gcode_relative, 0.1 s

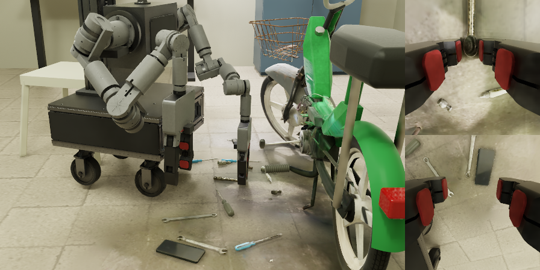R 333 -428 283, -3 0 -100, 0 -100 0, 106. L 420 131 19, 0 -1 -100, -10 100 -1, 56. Camera 894 -1741 945, -32 88 -34, 94 34 0

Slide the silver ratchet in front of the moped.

T2 G91 G1 X-0.2 Y-0.5 Z9.6 A-0.1 B0.0 C-0.2 S97.1
